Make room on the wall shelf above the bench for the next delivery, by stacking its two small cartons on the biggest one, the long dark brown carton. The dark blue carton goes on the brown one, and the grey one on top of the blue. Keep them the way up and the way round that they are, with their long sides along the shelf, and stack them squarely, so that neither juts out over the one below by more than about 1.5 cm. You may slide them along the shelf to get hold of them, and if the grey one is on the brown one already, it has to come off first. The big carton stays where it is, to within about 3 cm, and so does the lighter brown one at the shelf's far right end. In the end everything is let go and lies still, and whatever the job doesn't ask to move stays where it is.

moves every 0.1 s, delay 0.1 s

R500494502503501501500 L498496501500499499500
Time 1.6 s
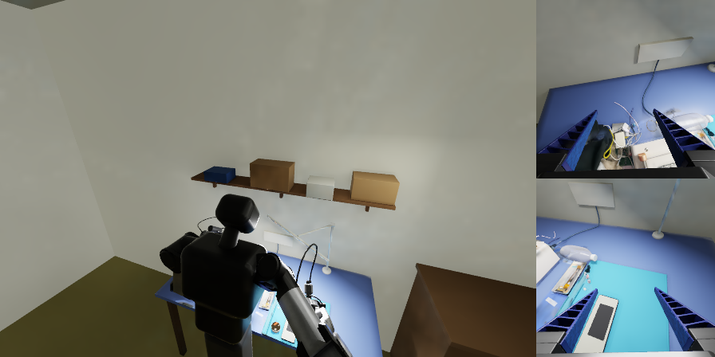C521 R553754448506556583600500492104e541672337 L445729538540560569586500450104e395721443

R500488503505503502500 L497491502500499497500
R501486503506504503500 L497488503500498496500e481495509
R501488503505503502500 L496490503500498497500e475494510
R501488503505502502500 L498491502501500498500
R500486504506503503500 L498490502501499497500
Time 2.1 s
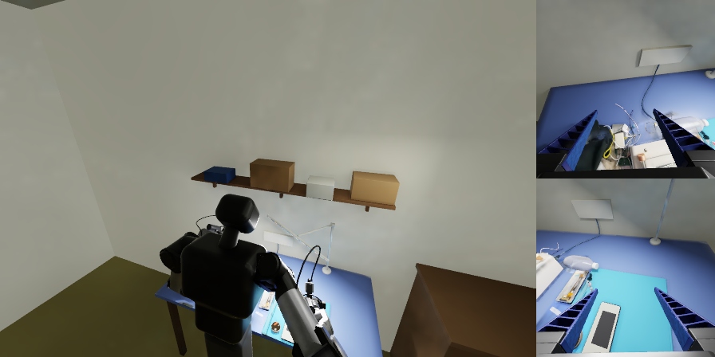C521 R553748450508548587599504488104e538672335 L444725539541559570588496452104e390720446

R501485503506503503500 L496489503500498496500e485495506
R501485503506503503500 L496488503500498496500e482493508
R501485504506503503500 L496488504501499497500
R500490503504502502500 L499492502
R500490502504502502500 L497492503501499497500
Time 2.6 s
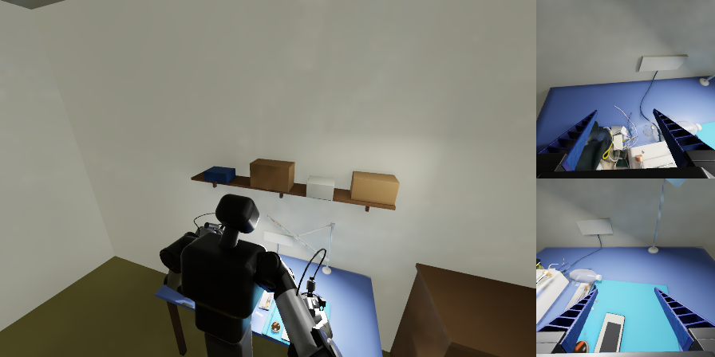C521 R553741452510539591598511484104e534672334 L442721540543556571588490454104e384718448

R501487503506503502500 L497490503500499496500
R501485504507503503500 L496488503500498496500e491496506
R501486503506503503500 L496488503500498496500e490495506
R501486503506503503500 L497488503501499496500
R500490502504502502500 L497492502
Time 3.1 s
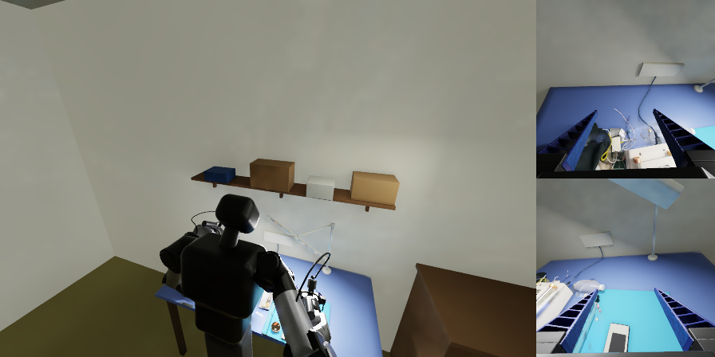C521 R553734453513530594597517481104e531673333 L440716541545553572589484457104e383717450

R500490503504501502500 L497491502500499498500
R501487504506502502500 L497490503500499497500
R501485504507503503500 L497488504500498496500
R501485503507503503500 L496488503500498496500
R500485503506502503500 L496488503500499496500
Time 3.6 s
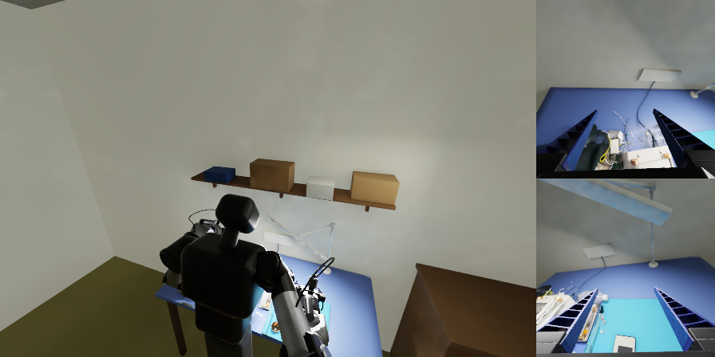C521 R553728455515521597595522480104e528674332 L438712543546551573589479459104e382716451

R500490502504501502500 L497492502
R501489503504501502500 L497492503500499497500
R501487503506502503500 L497490503500499496500
R501485504507502503500 L496489504500498496500
R500486504506502503500 L496490503500498496500
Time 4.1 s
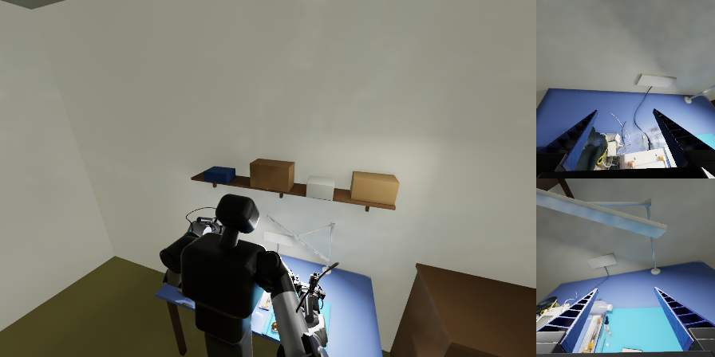C521 R554722456517513598594528480104e526675332 L437707544547548574588474461104e382716453

R500485505507502503500 L496489503500499496500
R500488504505501502500 L497492502
R500490503504501502500 L496492503500499497500
R501487504505501503500 L496491503499498496500
R501484505507501503500 L495489504499498496500
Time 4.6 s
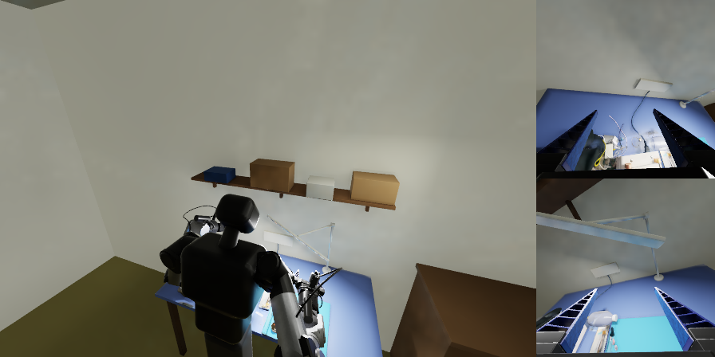C521 R554715459519503598592535481104e524677332 L435702545549546574587468463104e382715455

R501484505507501502500 L496488503500499496500
R501485504506501503500 L495489503500499496500
R501487504505501503500 L496491503500499496500
R501487504505501503500 L496491504499499496500
R501485505506501503500 L496490503499498496500
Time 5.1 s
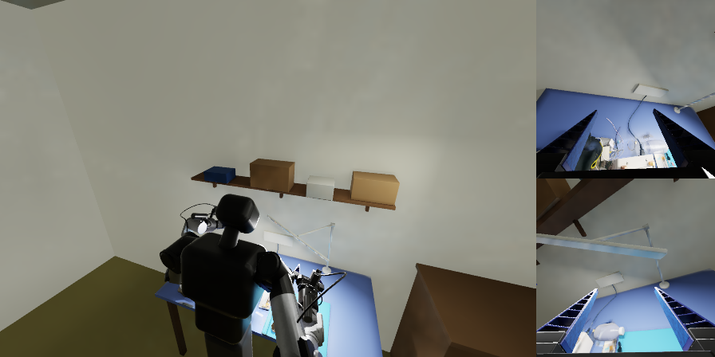C521 R554708461521495598590541483104e523679333 L433697547550543575585461465104e381714457

R502484505506500503500 L495488504500498496500
R502484505506500503500 L496488503500499496500
R501485505505500503500 L496488503499499496500
R501485505506501503500 L496489503499499496500
R501489504504501502500 L497492503500499497500
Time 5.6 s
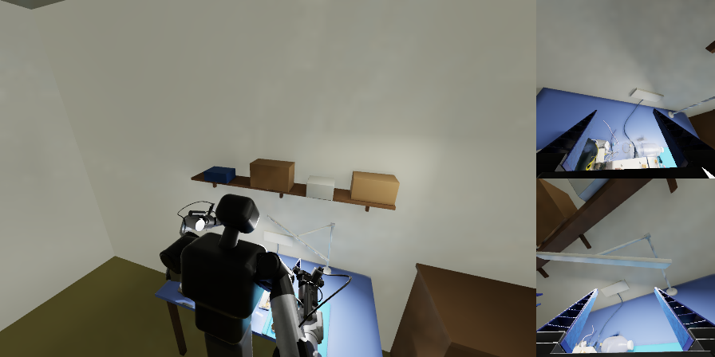C521 R555701463523487597587547486104e523681334 L431692548552540576583456467104e381713460

R501489504504500502500 L496493503500499497500
R502487505504499503500 L496491503499499496500
R503485505505499503500 L495489504499499495500
R502485505505500503500 L496488503499499495500
R502485506505500503500 L495489503499499495500
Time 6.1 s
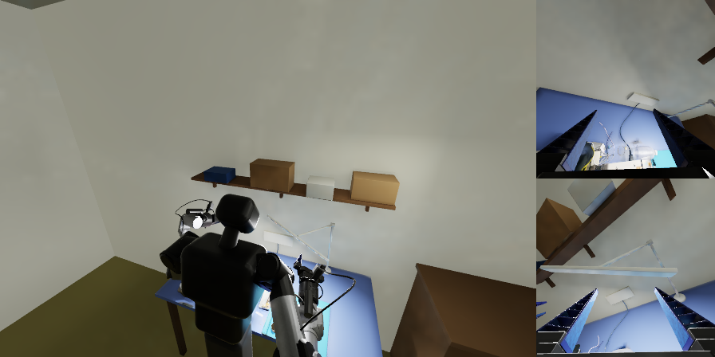C521 R556695465523481596585552490104e524683335 L429688549553538576580450469104e381712462

R502485506505499503500 L496489504500499496500
R502485505504499503500 L495490504500499496500
R502485505504499503500 L496489503499499495495
R503485506504499503500 L495489503499499495495e493494505
R503486506503499503500 L495488503499499495500e492494505
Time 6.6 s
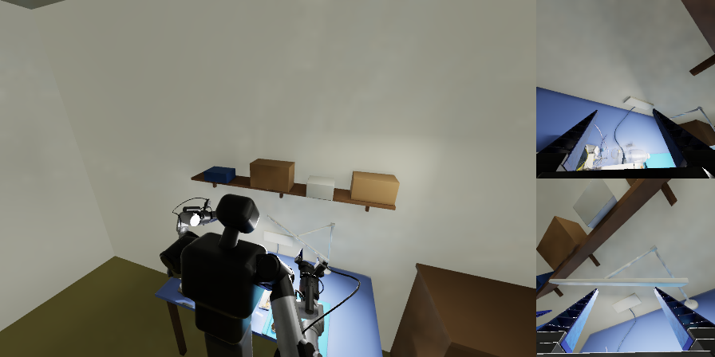C521 R557688468523476594582557495104e525686337 L427682551555534576576443470099e381710465

R503486506503499503500 L494490504499499496500
R503485506504499504500 L495490504499499496500
R503485506504499504500 L496489503499499495500
R503485506504499503500 L496488503499499495500
R503488505503499502500 L496490503499499496500
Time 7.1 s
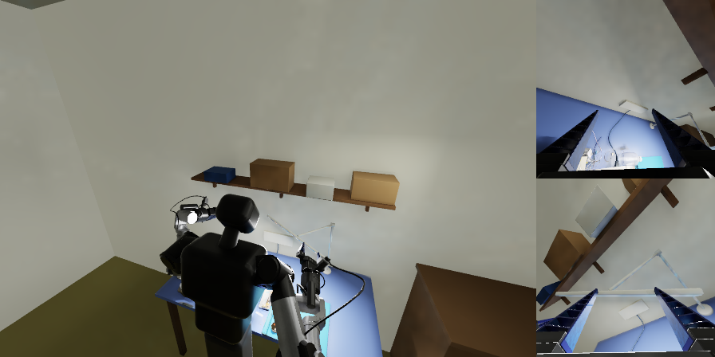C521 R559682471523472593578563500104e527688339 L425677553556531577572436473099e379708467

R503488505502499503500 L496490503499499496500
R503487505502498504500 L496490503499500496500
R504485506503498504500 L495489503499500495500e493494504
R504486507502498503500 L495489503498499495500e492494503
R504486506502498503500 L494490503498499495500
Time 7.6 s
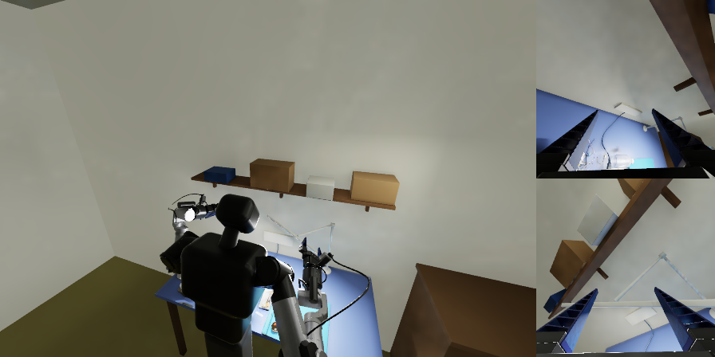C521 R561676473523470593574568504104e530690341 L422671554558528577567430475099e378706470

R503486506502498504500 L495489503499499495500
R503486507502498504500 L495489504499499495500
R503486506503498503500 L496490503499500496500
R504487505502498503500 L496490503499500496500
R505488506501498504500 L496489503499500495500
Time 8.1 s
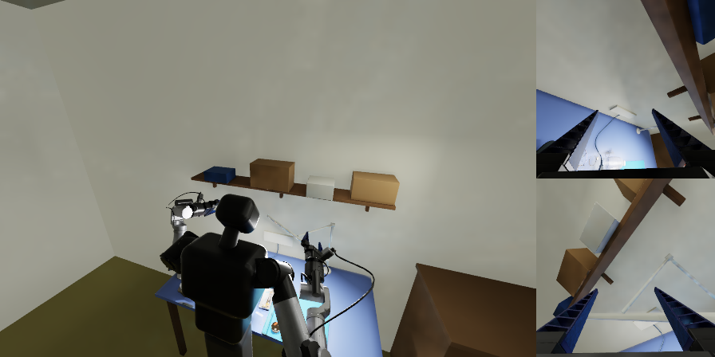C521 R563669476522468592568572509104e533693344 L420666556559525577562425477099e376703472

R505487507501498504500 L495489503499499495500
R505486507501497504500 L495489503498499495500e494494503
R505486507501497504500 L495489503498500495500e493493503
R505487506500498504500 L495489504499500495500
R505487506500498504500 L495489504499499495500
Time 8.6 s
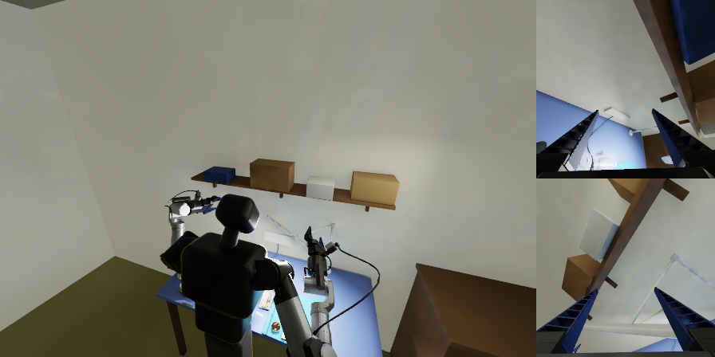C521 R566664480520469593562578512104e538694348 L418661557561522576555419479099e375700474

R504488505501498503500 L496490503499500496500
R504489506501498503500 L496490502499500496500
R505489506500498504500 L496490503498500495500
R505486506500497504500 L496489503498500495500
R505486506500497504500 L495488503498500495500
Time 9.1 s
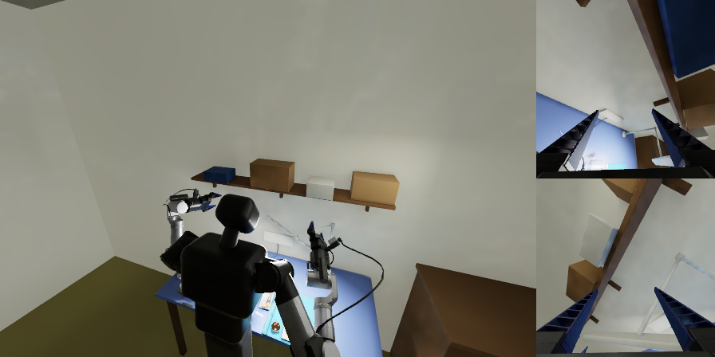C521 R568658483519470594555582515104e542696353 L416656559562519576549415482099e374698477

R505487507499498504500 L495488503499500495500
R505487507500498504500 L495488503499500495500
R505486506501497504500 L495489503498500495500e495494502
R505488506499497504500 L495489503498500495500e494493502
R504487506499497504500 L495490504498500495500
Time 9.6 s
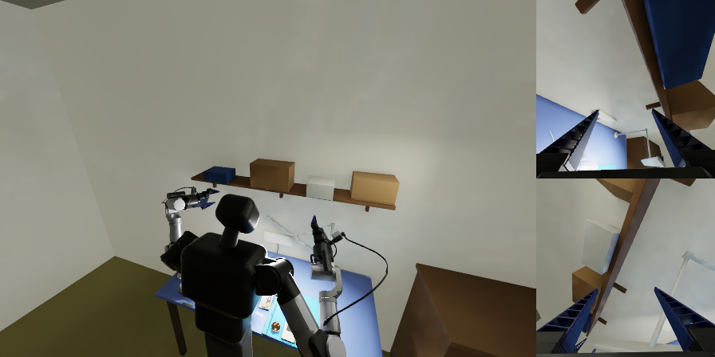C521 R570652486516473595547586517104e548695357 L413650560563516576541410484099e373695479

R504485506499497505500 L495489504498500495500
R504486506499497505500 L495487503499500495500
R504485506499497504500 L495487503499500495500
R505487507499497504500 L495488503498500495500
R504490504500498503500 L497492502499500496500
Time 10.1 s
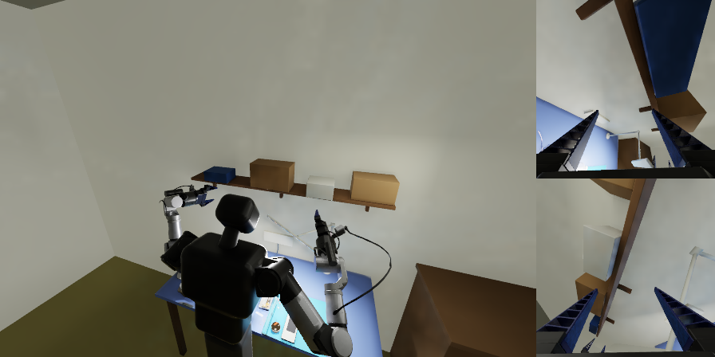C521 R572645489513476596539591518104e555691362 L411645562564513575533407487099e372691481

R503491504499498504500 L497491502499500496495
R502488505498497505500 L496489503498500495495
R503485506498497504500 L495487504498501495500
R504486506498497504500 L495488503498501495500
R503486506498496505500 L494488503498500495500
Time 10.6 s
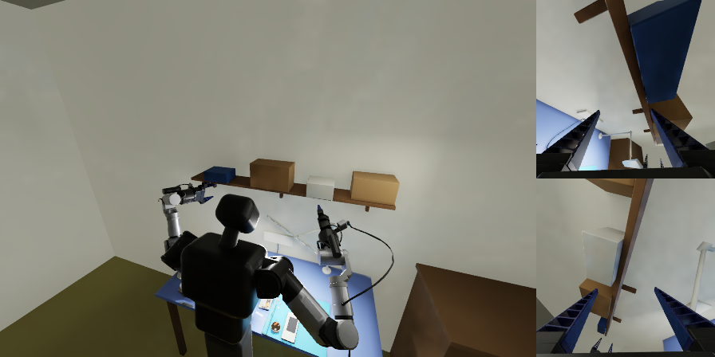C521 R573640492510480597530594517104e561686365 L409640563566510575526404490095e372688483

R503487505498497504500 L495489503499500495500
R503487505498497504500 L496489503499501495500
R502486505498497505500 L495488503498501495500
R503486505497497505500 L494487503498500495500
R502486505497496505500 L495487504498500495500
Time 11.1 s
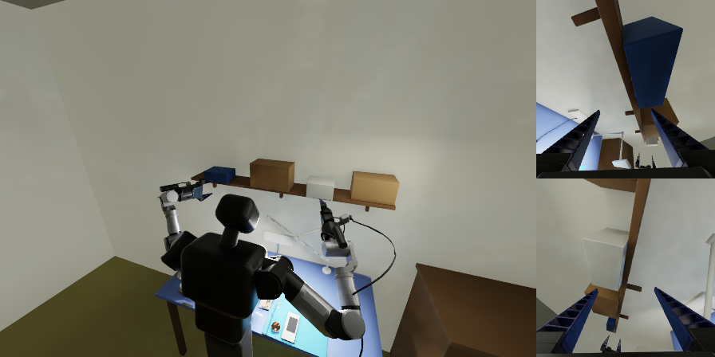C521 R574634495505485599520597514104e567678368 L406634565567507574518402493095e371684485

R502485506497496504500 L496488504498501495500
R502489504498498503500 L497491502499501496500e495493501
R502488504498498503500 L496491502499501496500e495493500
R501488504497496504500 L495491504498501496500
R501485505497496504500 L495488504497501496500
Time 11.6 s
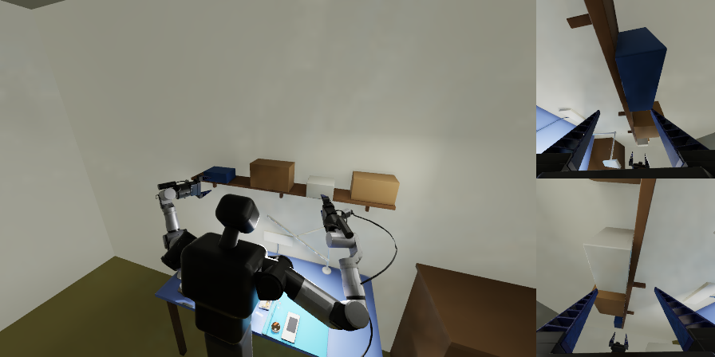C521 R574628497499490600512599510104e571670372 L404629567568504573510401495095e370680487

R501485505496497505500 L496488503498501496500
R500485505496496505500 L496488503498501495500
R500486505496496504500 L496489504498501495500
R501486505495496504500 L496487504498501495500
R500486505495496504500 L496488504498501495500
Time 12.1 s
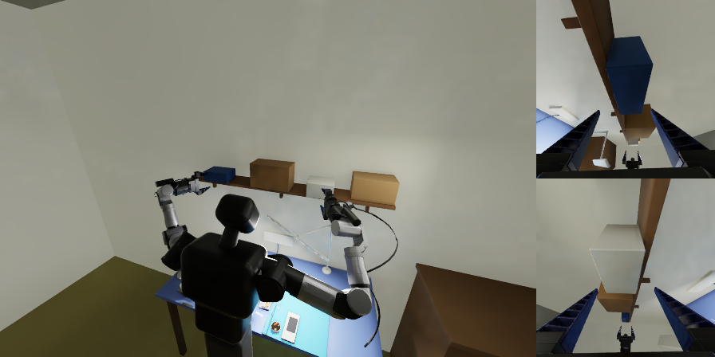C521 R574621500492498600502600502104e574662376 L401623569569501572502400499095e369676488

R501490503497498503500 L497491502499501497500
R501496501 L499496501
hold
hold
hold
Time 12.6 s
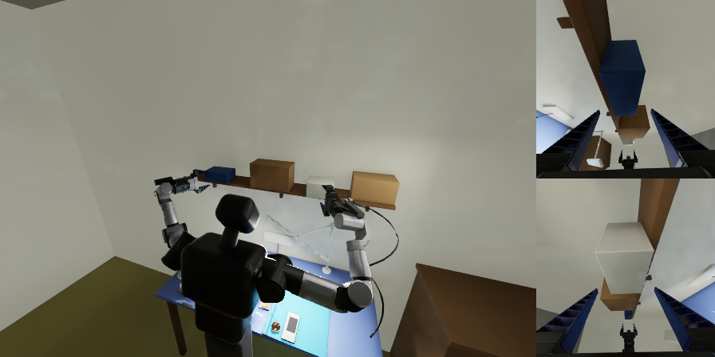C521 R574618500491500600500600500104e576658378 L400621569570500572500400500095e369674489

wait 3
L508501504500499500500
L516502509
L521502512500499500500
L520501513500498500500
L517501512
L513500512
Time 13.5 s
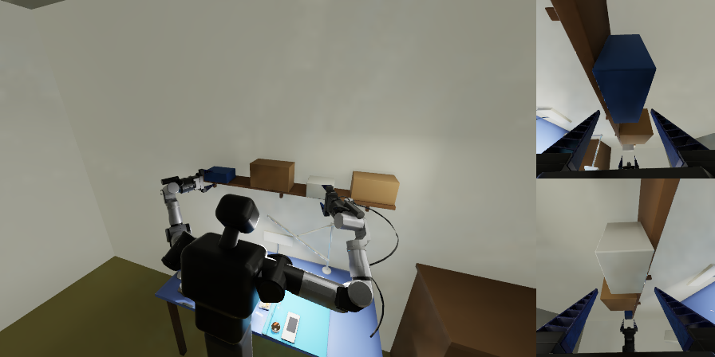C521 R574618500491500600500600500104e576658378 L409622575568500573500400500095e373674491

L508500510
L505500507
L502500504500500500460
L501500502500500500460
L500500501500500500472
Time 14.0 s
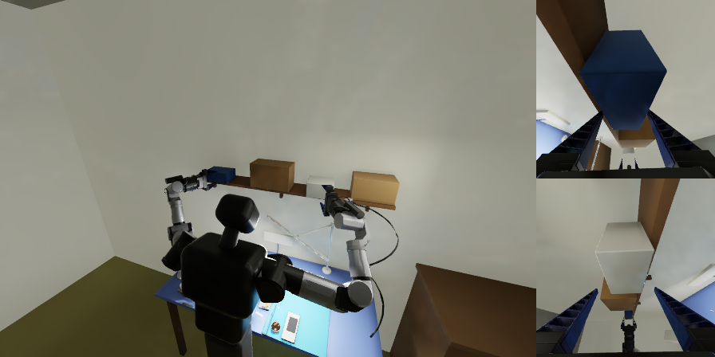C521 R574618500491500600500600500104e576658378 L412622578568500573500400500069e375674492

L500500500500500500484
L500499500500500500485
L499499501500500500486
hold
L500494500
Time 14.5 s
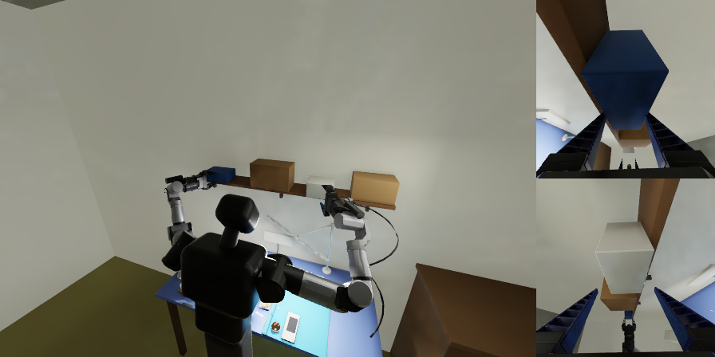C521 R574618500491500600500600500104e576658378 L412622578569501573500400501067e374672493

L500488500
L500483500
L499480500
L499487500
L499494499
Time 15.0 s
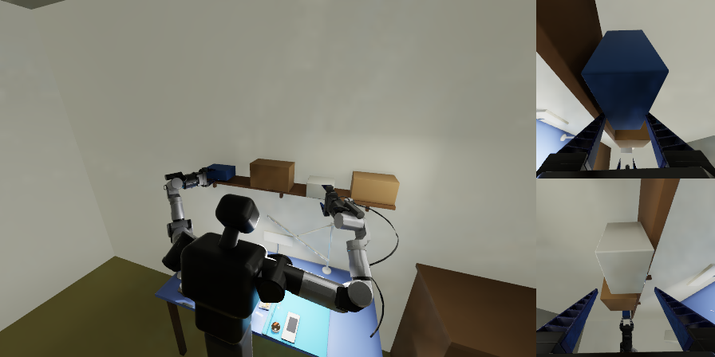C521 R574618500491500600500600500104e576658378 L412616578568501573500400500067e374668494

hold
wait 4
L504490498
L510481495
L518468491
L523460489
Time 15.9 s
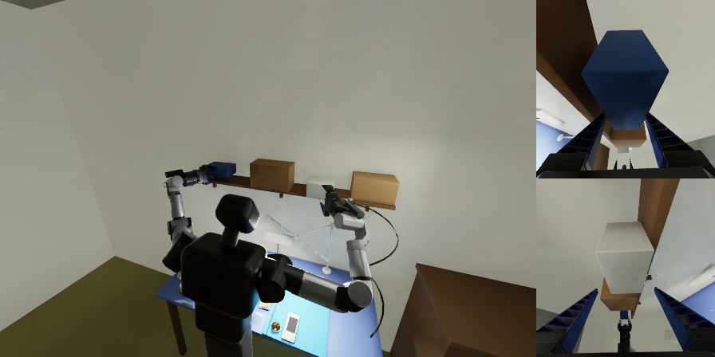C521 R574618500491500600500600500104e576658378 L415609576568501573500400502067e375663495

L525454488
L525454488
L528456487
L530457486501501500490
L535463485
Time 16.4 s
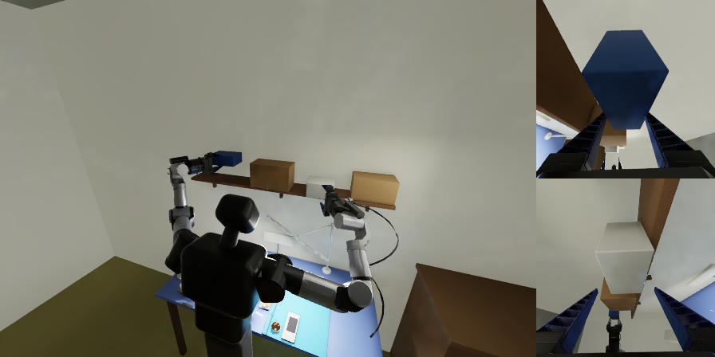C521 R574618500491500600500600500104e576658378 L429586570569500573500400500067e380647498

L539467484500501500490
L539478484
L535487485
L533492487
L534494486501501501490
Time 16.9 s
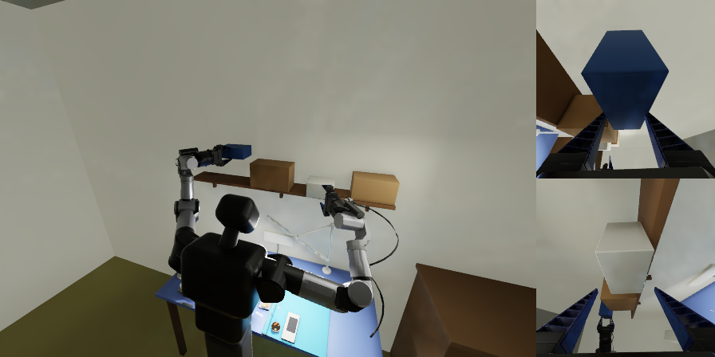C521 R574618500491500600500600500104e576658378 L446575562569500572499400501067e388638499

L535497485
L535500486
L535500486
L534500486501501501490
L534501485
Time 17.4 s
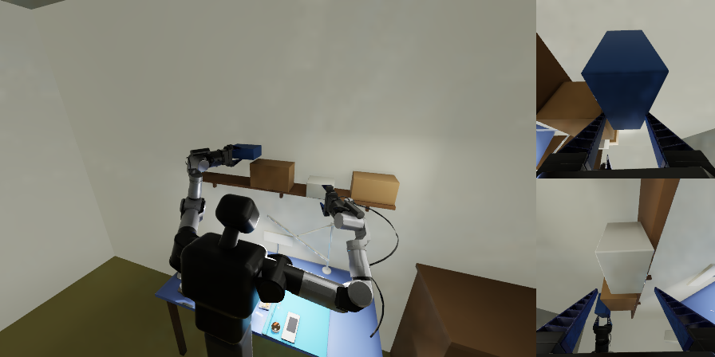C521 R574618500491500600500600500104e576658378 L463575555570500572500400501067e397637500

L534501486e524500502
L535501486e526499501
L535500485
L534500485500501500490
L535500485
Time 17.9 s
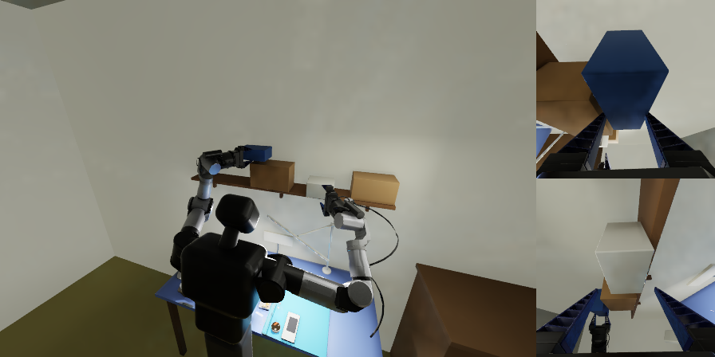C521 R574618500491500600500600500104e576658378 L480575549570500571500400501067e407636501

L534501486
L533501486
L531501487
L526500488501501500490
L520500492
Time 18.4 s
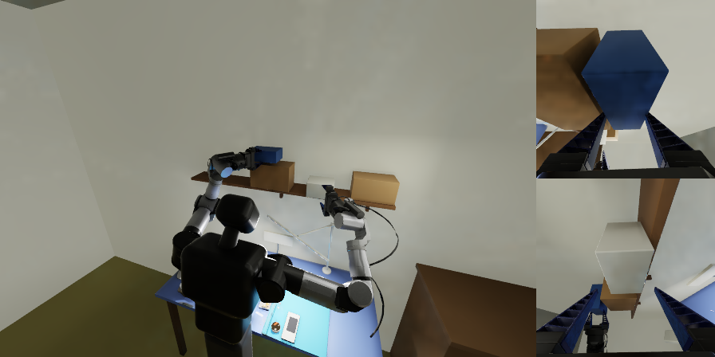C521 R574618500491500600500600500104e576658378 L496576542571500570500400501067e416635500

L514504496
L511508497
L509508497
L508507497
L506506498
